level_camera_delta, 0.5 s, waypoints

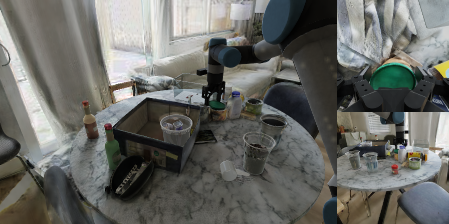R 212 438 949, 0 100 -1, 80 1 61, 76. Camera 520, -1 46 89, 100 3 0

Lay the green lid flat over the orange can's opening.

R502504500500500500460
